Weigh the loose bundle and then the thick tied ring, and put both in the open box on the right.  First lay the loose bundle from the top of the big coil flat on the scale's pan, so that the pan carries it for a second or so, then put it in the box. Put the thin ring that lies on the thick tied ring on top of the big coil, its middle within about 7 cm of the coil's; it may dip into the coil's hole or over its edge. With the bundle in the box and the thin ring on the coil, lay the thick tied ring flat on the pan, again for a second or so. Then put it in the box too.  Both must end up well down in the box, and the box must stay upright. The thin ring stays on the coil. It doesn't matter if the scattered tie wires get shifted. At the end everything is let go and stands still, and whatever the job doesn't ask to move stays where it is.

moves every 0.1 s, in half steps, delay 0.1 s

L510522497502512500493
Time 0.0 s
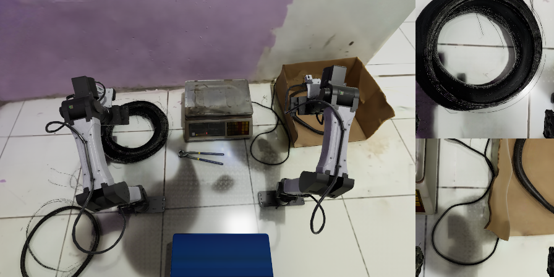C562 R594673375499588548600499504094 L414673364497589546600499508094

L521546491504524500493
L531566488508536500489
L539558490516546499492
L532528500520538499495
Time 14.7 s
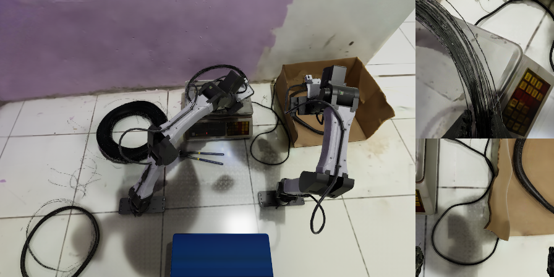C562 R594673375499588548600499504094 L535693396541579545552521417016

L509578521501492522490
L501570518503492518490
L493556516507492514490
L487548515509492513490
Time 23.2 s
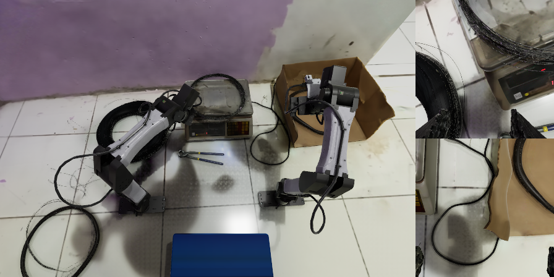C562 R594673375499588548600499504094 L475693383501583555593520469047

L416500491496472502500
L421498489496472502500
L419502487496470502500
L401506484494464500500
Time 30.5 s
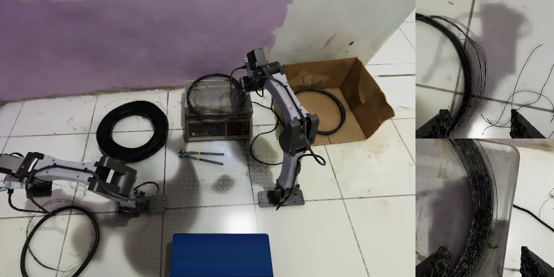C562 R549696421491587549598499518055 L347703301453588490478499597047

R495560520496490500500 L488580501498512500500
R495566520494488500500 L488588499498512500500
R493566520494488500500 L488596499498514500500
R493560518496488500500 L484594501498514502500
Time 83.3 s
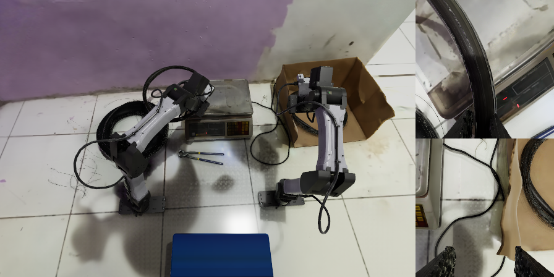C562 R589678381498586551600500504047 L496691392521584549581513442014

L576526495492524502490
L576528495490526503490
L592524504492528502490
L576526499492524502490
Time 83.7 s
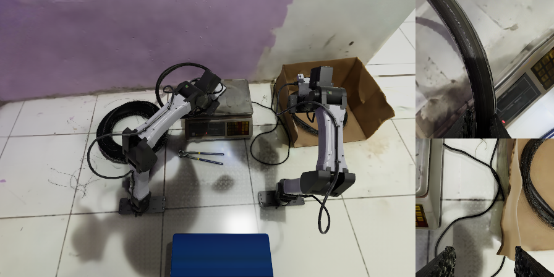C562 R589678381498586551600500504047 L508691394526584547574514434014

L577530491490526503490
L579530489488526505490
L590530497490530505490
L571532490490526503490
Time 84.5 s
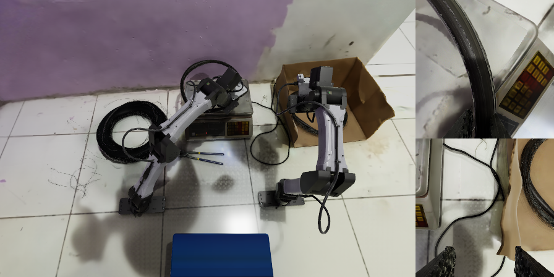C562 R589678381498586551600500504047 L529696397533585540559514421014

L543560493494514498490
L533548492496510496490
L528546496498506494490
L522530495498504492490
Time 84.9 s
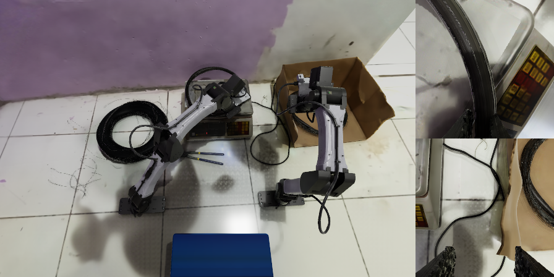C562 R589678381498586551600500504047 L532707396531588535554514417014

L524510497503504488490
L524496495503504486490
L525496491501504484490
L523498489499502486490
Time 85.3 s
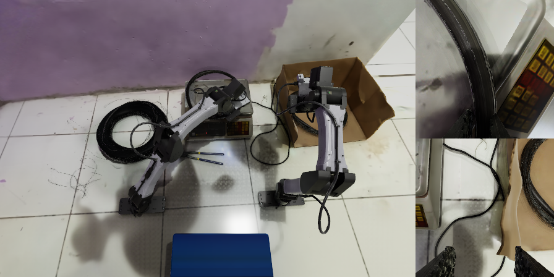C562 R589678381498586551600500504047 L532712397530589536553516417014

L523502487497502486490
L523500487497502486490
L521498485497502486490
L521494485495502486490
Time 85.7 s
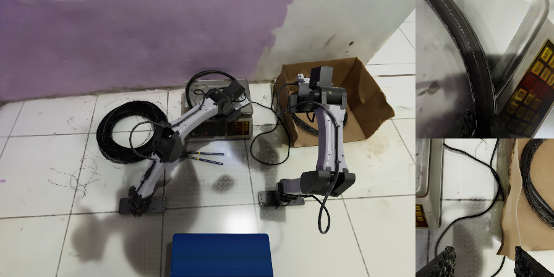C562 R589678381498586551600500504047 L532714397530588537553516417014

L519490483495502486490
L519492483495502486490
L519492483495502486490
L519492485495502488490
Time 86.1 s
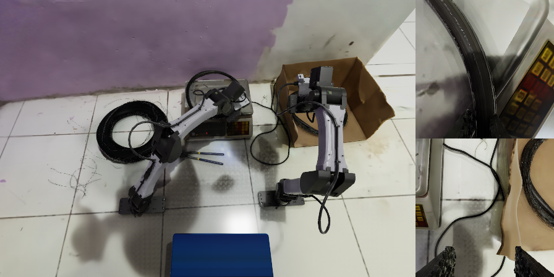C562 R589678381498586551600500504047 L532714397531587537553517417014

L519492485493502490490
L515494487494502492490
L513494489494500494490
L511496489494500494490
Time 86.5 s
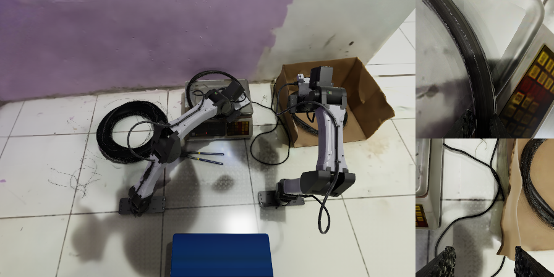C562 R589678381498586551600500504047 L533713397533587537553515417014

L507500488494502498490
L502502492
L500504494
L498504494
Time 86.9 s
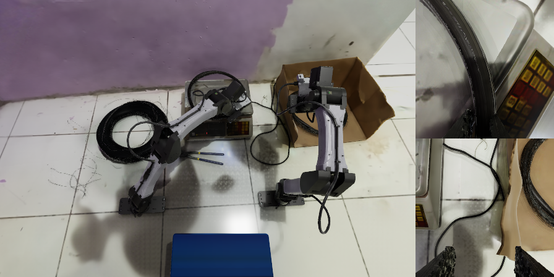C562 R589678381498586551600500504047 L535713397535586537553513417014

L498504496
L496504496
L496504498
L494508498
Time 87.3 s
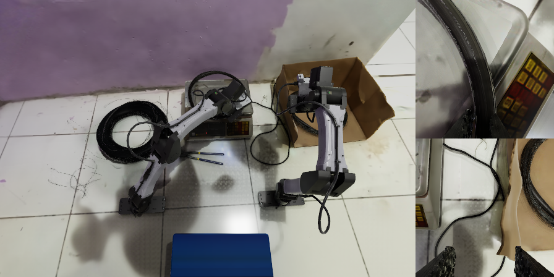C562 R589678381498586551600500504047 L535712396537586536553512416014

L492510500
L492512502
L492512502
L492512502500498504532
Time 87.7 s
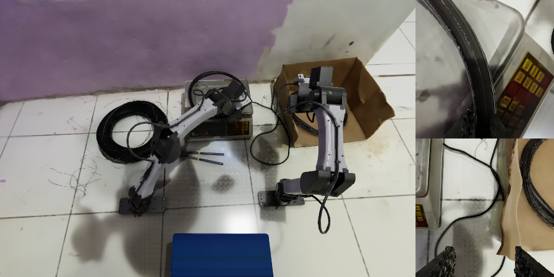C562 R589678381498586551600500504047 L535711396537586535553511416014

L494512502500498504532
L494512504500498504524
L494512504
L494512504
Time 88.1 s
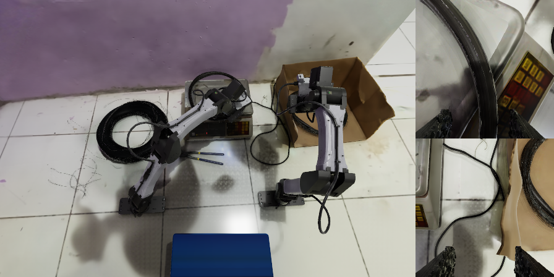C562 R589678381498586551600500504047 L535711396537586535553511416045

L494512502
L481478487
L466444472
L451410457
L441388446
L452416457
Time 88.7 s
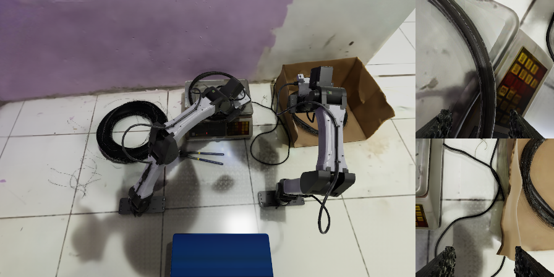C562 R589678381498586551600500504047 L532704393538586535553511416045

L468456472
L479500481493500510500
L485520485493500510500
L489518489493500510500
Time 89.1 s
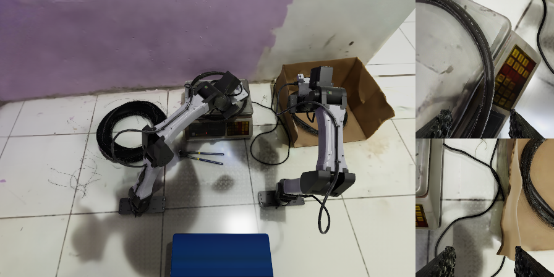C562 R589678381498586551600500504047 L529693390539584537553512416045

L490516491496498508500
L492516494496498508500
L496512498
L498508500
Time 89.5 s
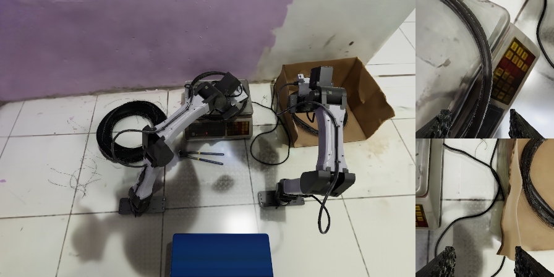C562 R589678381498586551600500504047 L528694388537586535553512416045

L500506502
L502506504
L504506504
L504506504
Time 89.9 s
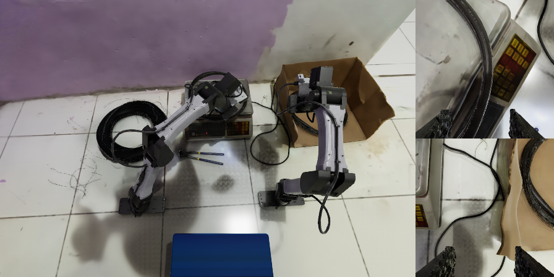C562 R589678381498586551600500504047 L527694388536586535553512416045

L504508504
L502512502
L500512500
L500508500
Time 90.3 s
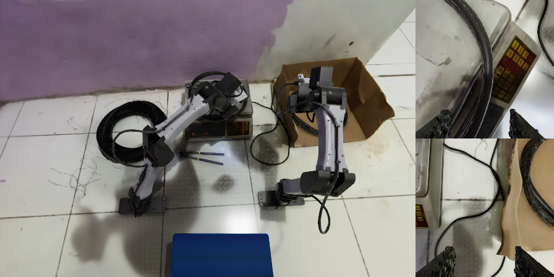C562 R589678381498586551600500504047 L528694388536586536553512416045

L500506500
L500506500
R481510519500498500500 L474502492498496500500
R459518542500496500500 L447500483498490500500
R453522551500494500500 L435488480498486496500
R454522565 L429442484509484487500
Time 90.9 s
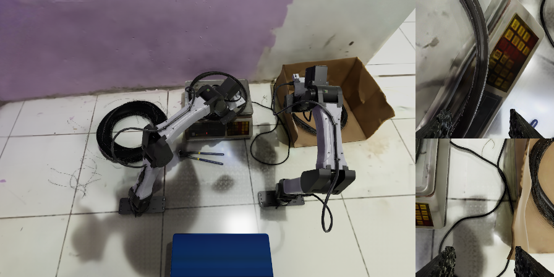C562 R584680383496587549600500508047 L524703385530591530554510416045

R458518572506502498500 L426414496515480479500
R451514577508500498500 L418418493515478481500
R466504566510502499500 L440436498513482485500
R466502566510502501505 L440450494509482487500
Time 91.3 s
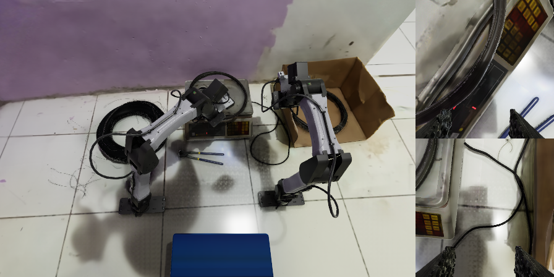C562 R576686392494589545599500512047 L512698381529590533561509421045

R460502568510502501505 L436456492507482488500
R449508579508500500500 L419458485507480490500
R460508564508500498500 L434450490509484489500
R462510564508500498500 L433450486509484489500
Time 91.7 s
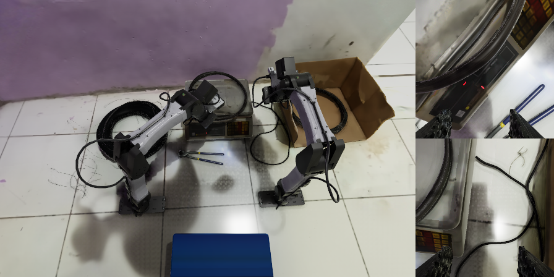C562 R568689400493589545599501514051 L502696379527590534568507427045

R460508566508500498500 L429454484509484489500
R447510579508500500500 L415462477505480490500
R458510564508500500500 L433462484507484490500
R462512558506500500500 L431460480507484490500
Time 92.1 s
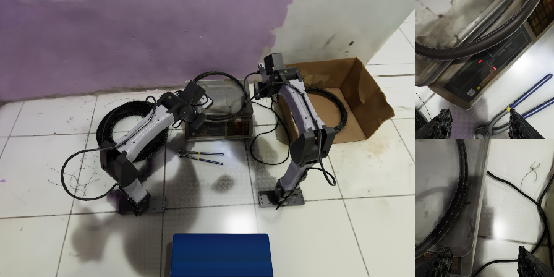C562 R561692409492589545599500517051 L491693376526589537574506433045

R462508558506500498500 L423468473502484492500
R454508569508500498500 L408472466500480492500
R467512548 L402468464500480492500
R484510527 L402470458500480492500
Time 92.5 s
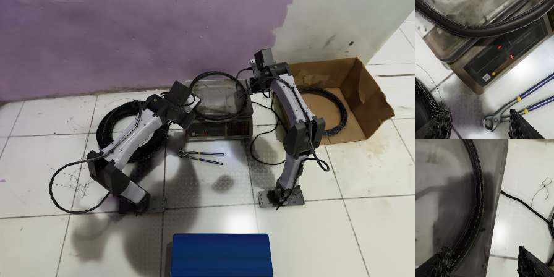C562 R554695417491589546598500519051 L480690375524588541580506441045

R501498516504504500500 L406474456498482494500
R503492514506504500500 L409478452496484492500
R503492514506504500500 L417480453496486492500
R503494514504504500500 L427484452496490492500
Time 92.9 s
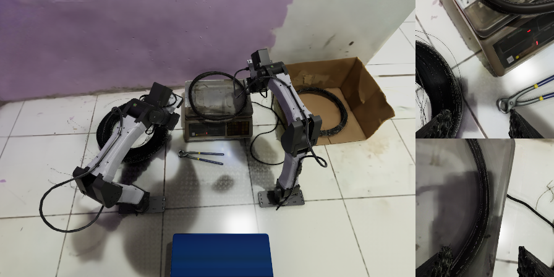C562 R552696418491589545598500520051 L464687371519587544588505452045

R503496514 L445486455496496494500
R501498512 L456488459496498494500
R502504506 L466490464496500494500
R502504504 L470492464498502494500
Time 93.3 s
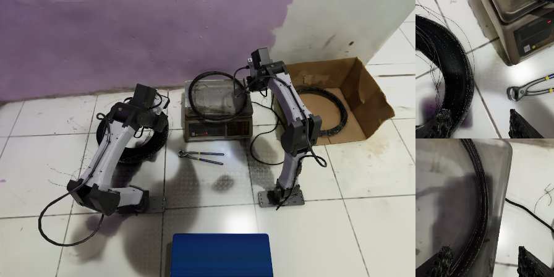C562 R552695419491588547598500519051 L454685368517588545592503460045

L476492466498504494500
L482492467500504494500
L486490469500506494500
L488490471500506494500
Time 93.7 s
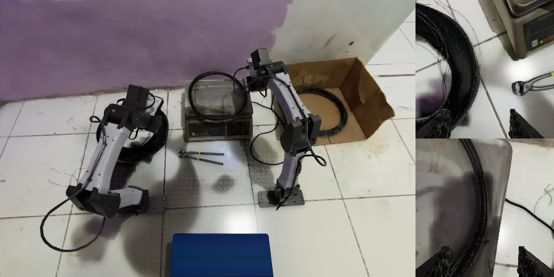C562 R552695420492588547598500518051 L449685367516588544593502463045

L486490471500504494500
L488490473502504494500
L494488474502506494500
L499490476502506494500
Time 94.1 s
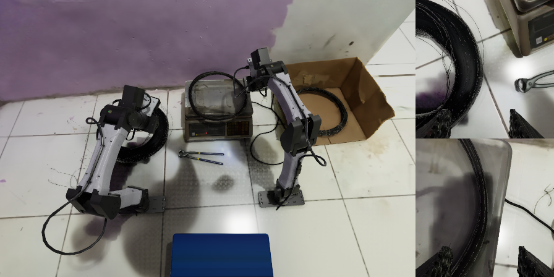C562 R552695420491588547598500518051 L447685366515588544594501465045

L503492476502508494500
L503492478502508494500
L503492478502508494500
L503492480502506494500
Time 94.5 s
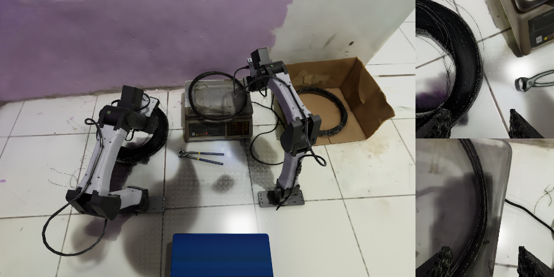C562 R552695420491588547598500518051 L446685365516588544593501464045

L503492482502506496500
L503496488
L502502494
hold
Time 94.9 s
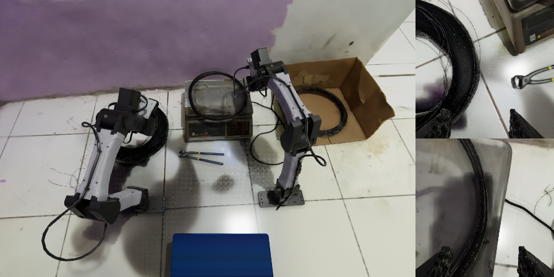C562 R552695420491588547598500518051 L447683363519587545592500462045

hold
hold
hold
R497526514500496500500
R494550528500494500500
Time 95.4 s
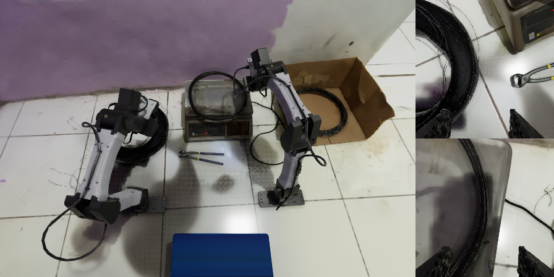C562 R552695420491588547598500518051 L447684362519588544592499462045

R492574540500492500500
R494586540498490500500
R494576534498490500500
R496558530500492500500
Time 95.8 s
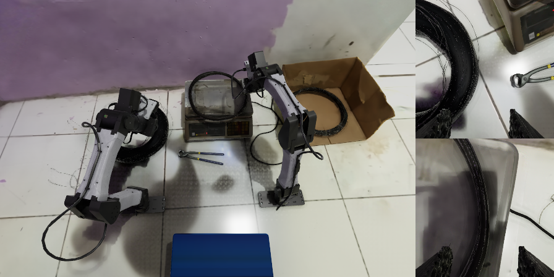C562 R551704425492588547598499520051 L447684362519588544592499462045

R495544524502494502500
R495542518500494502500
R497542514
R498538508496496502500
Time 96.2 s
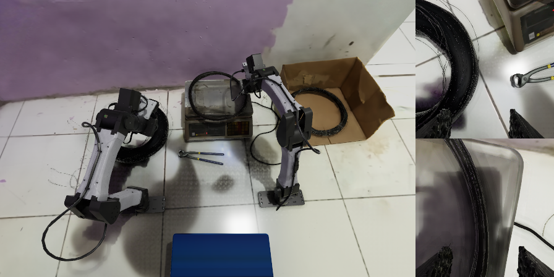C562 R551709429492587548598498521051 L447684362519588544592499462045

R500536504496496502500
R500532504
R500534504
R500538504496496502500
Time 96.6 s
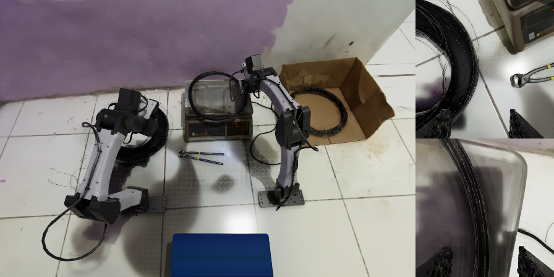C562 R550712431491587549598498521051 L447684362519588544592499462045

R500538502494496502500
R502532498494496502460
R502528496494496502460
R502522494496496502469
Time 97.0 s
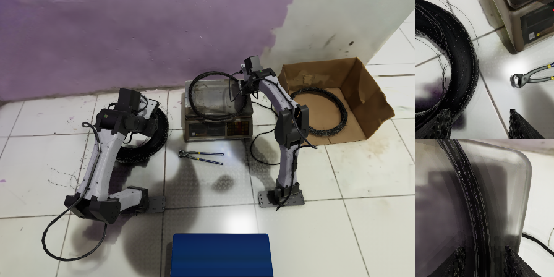C562 R550714432491587548598498521022 L447684362519588544592499462045

R504520494496496502488
R504520494496496502489
R504520494496496502489
R506520494
